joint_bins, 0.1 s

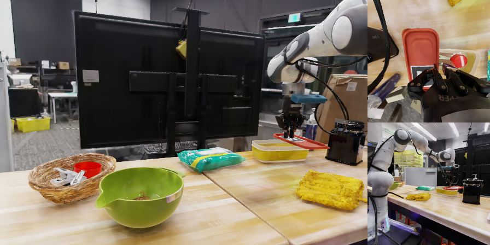R joints -5 17 -32 -98 10 111 -19, 520 -350 99, -3 1 -100, 36 93 0, 23. Camera -31 618 318, 79 -58 -17, -59 -81 3

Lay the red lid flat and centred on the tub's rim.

128 128 128 127 128 129 128 67
